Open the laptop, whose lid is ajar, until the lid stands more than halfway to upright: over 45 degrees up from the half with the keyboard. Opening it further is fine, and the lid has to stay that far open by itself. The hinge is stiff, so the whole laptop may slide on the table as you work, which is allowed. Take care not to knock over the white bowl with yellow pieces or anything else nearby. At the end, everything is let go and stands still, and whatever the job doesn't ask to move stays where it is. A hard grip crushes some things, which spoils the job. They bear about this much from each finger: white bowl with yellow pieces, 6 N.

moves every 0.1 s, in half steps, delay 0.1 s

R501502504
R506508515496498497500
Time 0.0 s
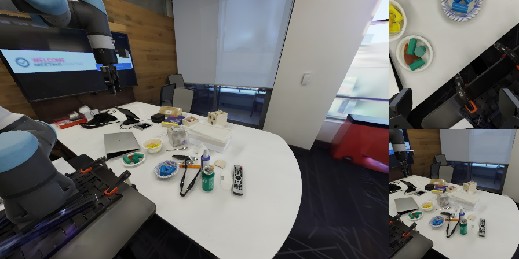C527 R416529392499600499530499405085

R509520532491498495500
R514534555485496490500
R516550581480494483500
R513568613477492476500
R502588644477490468500
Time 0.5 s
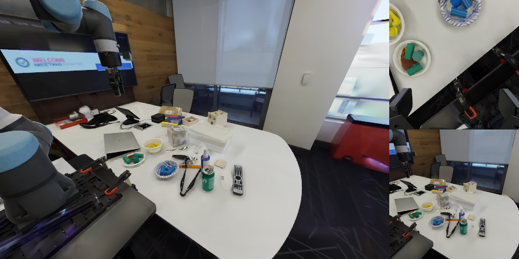C527 R418533399504600493532492405085

R482608673478488460500
R453628699479486450500
R453606661486490459500
R423620674491488454500
R385638683498486449500
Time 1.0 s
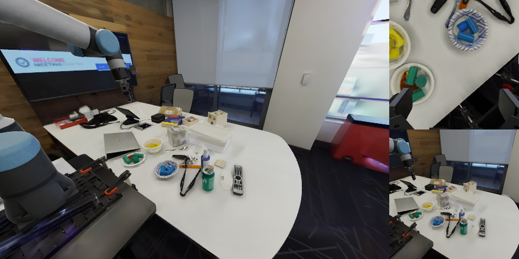C527 R415547422523596483534476409085

R399614646500488460500
R359636657505484452500
R316656656514482449500
R344628622512484459500
R302648620521480455500
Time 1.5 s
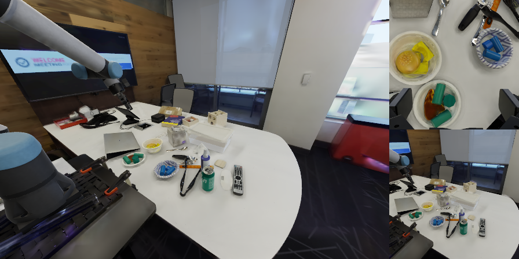C527 R397566447547587487533469411085

R348610580517484466500
R306634576526480461500
R266654561535476459500
R305628545529480466500
R273644526538476465500
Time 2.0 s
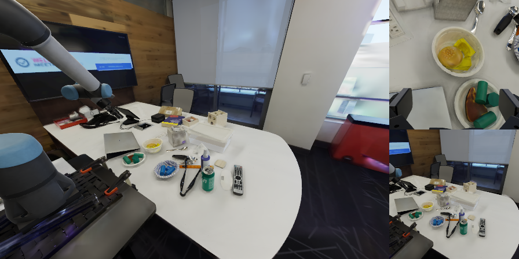C527 R366589462566575504536473411085

R332606511528482476500
R307622493534480475500
R290632472540476476500
R328608472533480483500
R321614455537478483500
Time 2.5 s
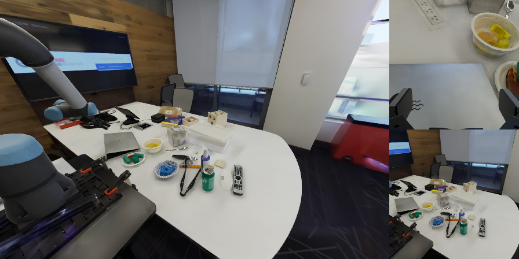C527 R340605463574564522542482411085

R329610442539476486500
R336606433538476488500
R359594432534478489500
R393572443526482492500
R431548459517488494500
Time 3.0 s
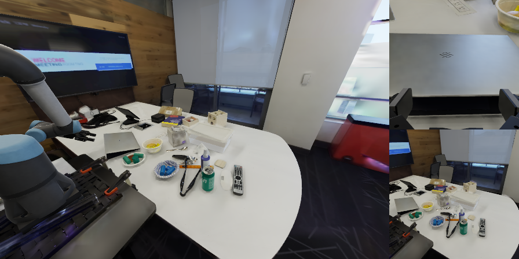C527 R314620456574552542552496414085

R461530474510494498500
R480518485
R491510493
R497506495
R499506496
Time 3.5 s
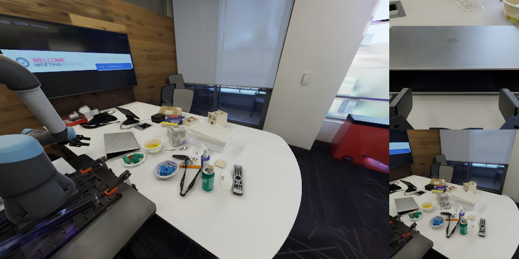C527 R308625452573549548555500416085

R501504496
R500504498
hold
hold
hold
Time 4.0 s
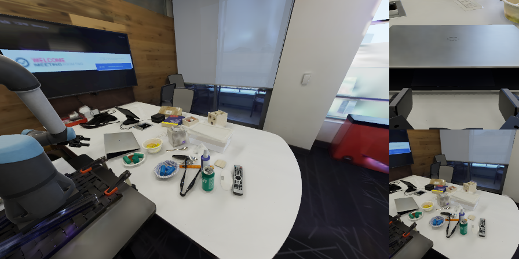C527 R308625452573548548555500416085

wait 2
R505508505498500500460
R513518508500500500460
R517526511500500500460
R522532515
R526534516500500500460
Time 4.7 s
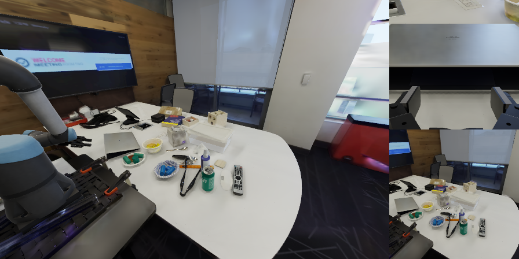C527 R309627452573548548555500416062

R526534518500500500460
R530532519500500500460
R529532521500500500460
R531530521500500500470
R531530521500500500484
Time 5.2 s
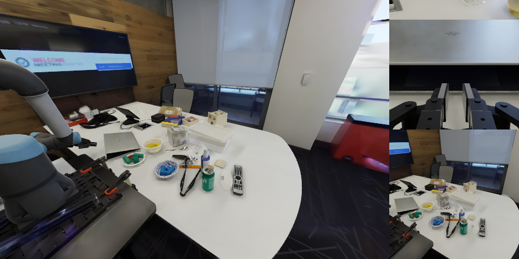C527 R312632455573548548555500416011

R533528523500500500495
R533526523
R535524524
R537524524
R537522524
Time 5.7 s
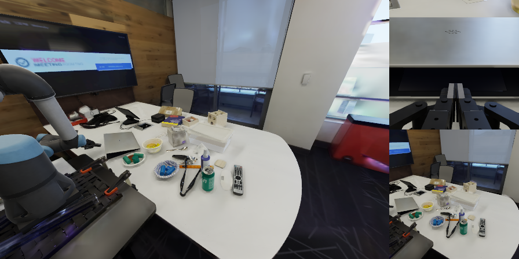C527 R317636458573548548555500417001

R537520524
R537518524
R533514523
R529510521
R522502515
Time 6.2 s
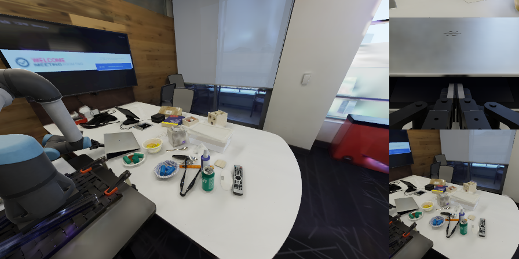C527 R323639461573548548555500417001

R517492511
R513480508
R511470506
R511460508
R511454508
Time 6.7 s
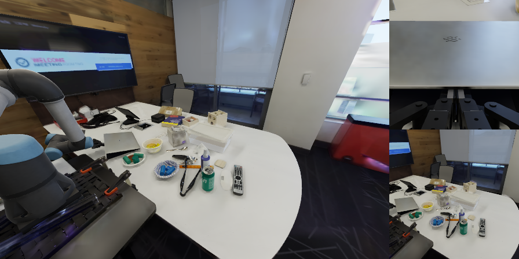C527 R325638463573548548555500417001

R511452510
R513448510
R515448510
R514448512
R516448513
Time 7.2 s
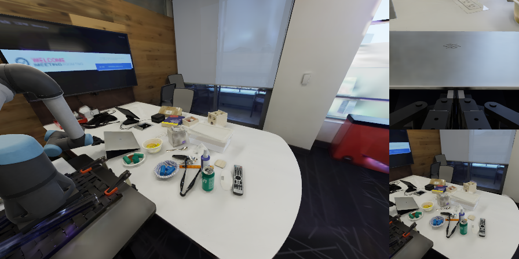C527 R326632463573548548555500417002

R516446513
R518448513
R518448515
R520448515
R520448515
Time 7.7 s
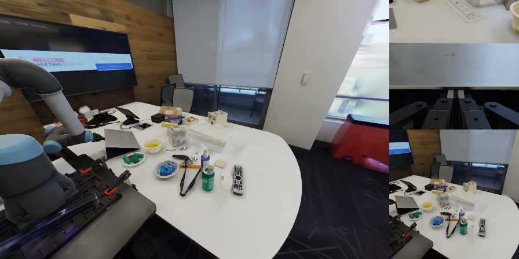C527 R328626465573549548555499417002

R522448517
R524448518
R524450518
R525450520
R525450520
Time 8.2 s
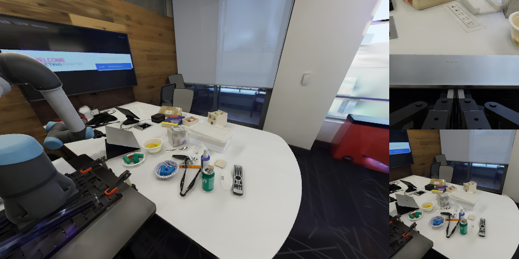C527 R331620467573549548555499417002

R525452520
R527452520
R529452521
R529454521
R531454523
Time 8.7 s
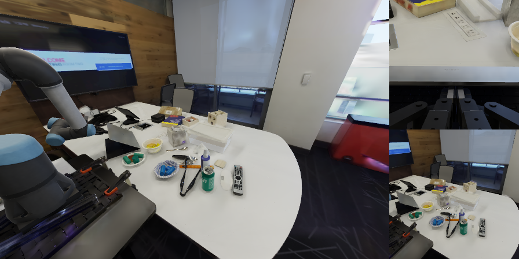C527 R335614469573549548555499417002

R531456523
R531456523
R533458523
R533458523
R533460523
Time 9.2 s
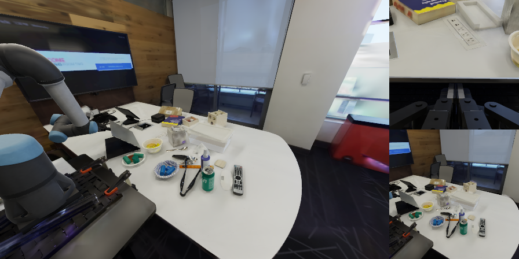C527 R339609472573549548555499417002

R535460525
R537462526
R537462526
R531468523
R526472518
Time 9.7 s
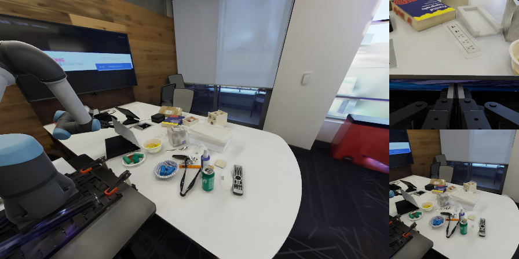C527 R344605475573549548555499417002

R520476515
R516480513
R515482510
R513482510
R511482510
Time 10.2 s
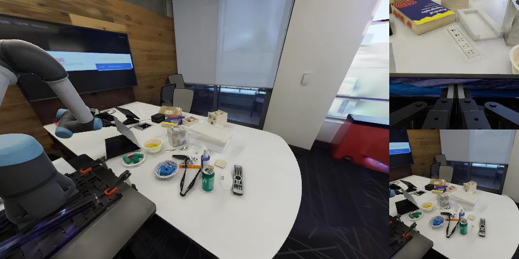C527 R346603477573549548555499417002

R511484510
R511484510
R511484510
R511484510
R511484510
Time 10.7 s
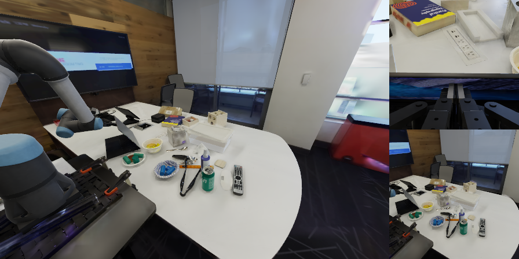C527 R347603478573549548555499417002

R511484510
R511484510
R511484510
R509484507
R507486507
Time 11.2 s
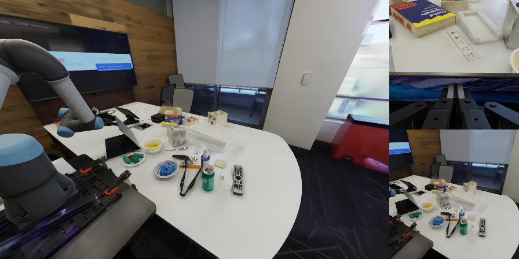C527 R348602478573549548555499417002

R505486507
R505486505
R503488505
R503488505
R501490504
R502494502
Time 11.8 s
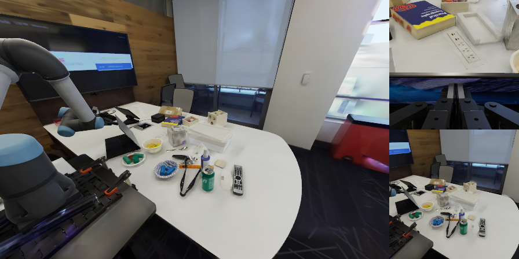C527 R349601479573549548555500417002

hold
hold
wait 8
R489498492
R482492487
R474486482
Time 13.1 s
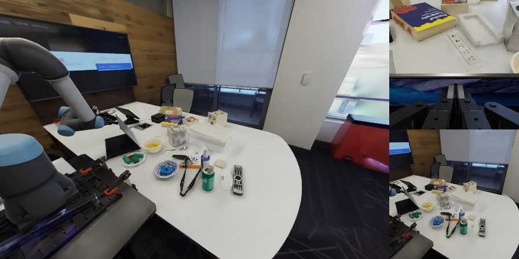C527 R349600479573548548555500416002

R469480479498500500540
R467478477498500500540
R465476476498500500540
R467474477500500500540
R467472477500500500540
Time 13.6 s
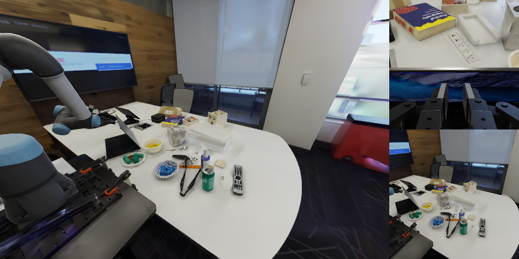C527 R344597476573548548555500416031

R469470477500500500540
R469468477500500500540
R469466477500500500540
R471466479498500500529
R471466479498500500515
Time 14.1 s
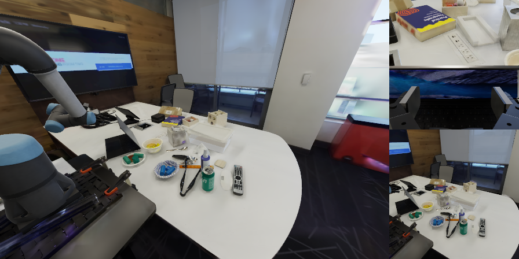C527 R340592473573548548555500416076

R473464480
R473466480
R480474483
R486482488
R491490491
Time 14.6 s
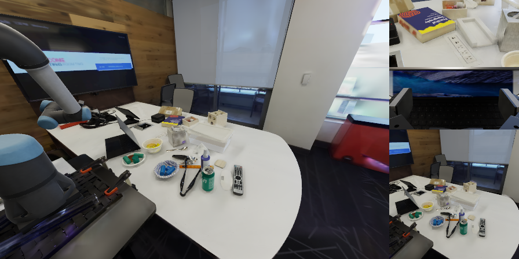C527 R336587471573548548555500416085

R495496495
R497498495
hold
hold
hold
